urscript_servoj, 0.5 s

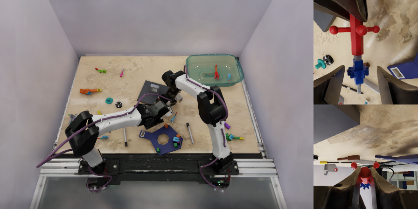R joints 31 127 100 -64 -27 85, 302 6 61, -26 39 -88, -81 -58 -1, 18. L joints -58 95 65 -40 -26 13, 246 71 87, 52 -2 -85, -78 -42 -47, 57. Camera -155 12 954, 48 0 -87, 0 -100 0
servoj([0.5392, 2.2155, 1.7464, -1.1152, -0.4720, 1.4787]) # right
rq_move(202) # right
servoj([-1.0047, 1.6559, 1.1282, -0.6906, -0.4534, 0.2295]) # left
rq_move(86) # left

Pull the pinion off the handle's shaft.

rq_move(255) # right
servoj([-0.9868, 1.6627, 1.1283, -0.6873, -0.4470, 0.2240]) # left
rq_move(85) # left
